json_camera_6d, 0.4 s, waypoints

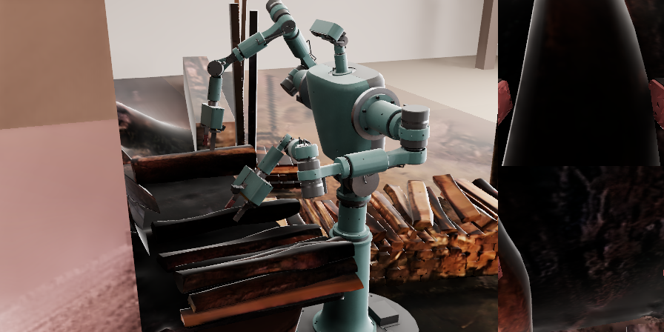R -148 -80 2111, -12 98 18, 33 21 -92, 86. L -52 146 1819, -59 81 4, -38 -32 87, 73. Camera 823, 0 -94 -34
{"right": {"position": [-0.148, -0.080, 2.111], "rotation": [0.935, 0.051, 0.350, 0.332, 0.209, -0.920], "gripper": 0.086}, "left": {"position": [-0.052, 0.146, 1.819], "rotation": [-0.713, -0.497, -0.495, -0.377, -0.323, 0.868], "gripper": 0.073}}

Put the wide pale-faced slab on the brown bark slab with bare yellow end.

{"right": {"position": [-0.147, -0.078, 2.108], "rotation": [0.935, 0.049, 0.350, 0.333, 0.206, -0.920], "gripper": 0.086}, "left": {"position": [-0.038, 0.122, 1.768], "rotation": [-0.713, -0.498, -0.494, -0.377, -0.322, 0.868], "gripper": 0.033}}
